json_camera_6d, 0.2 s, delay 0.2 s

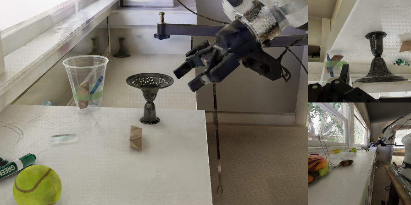R 57 -43 857, -80 60 -2, 27 34 -90, 88. Camera 344, 0 -93 -36
{"arm": {"position": [0.057, -0.043, 0.857], "rotation": [0.530, 0.728, 0.434, 0.271, 0.339, -0.901], "gripper": 0.088}}

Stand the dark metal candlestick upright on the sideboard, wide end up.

{"arm": {"position": [0.056, -0.042, 0.853], "rotation": [0.532, 0.736, 0.419, 0.264, 0.327, -0.908], "gripper": 0.088}}
